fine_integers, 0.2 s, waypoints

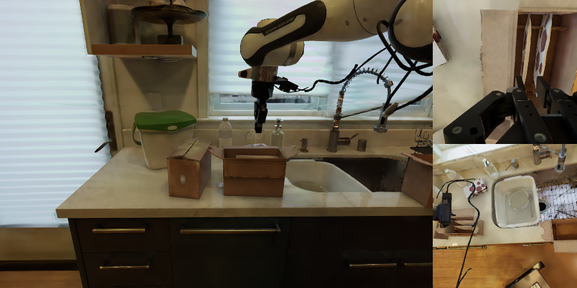R 654 -119 230, 8 -2 -100, -82 57 -8, 22. Camera 53 462 434, 79 -53 -30, -55 -83 0
65392,-11909,23038,-14305,27292,-894,2210

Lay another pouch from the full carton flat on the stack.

64388,-11700,17476,-13866,27171,-2591,2224
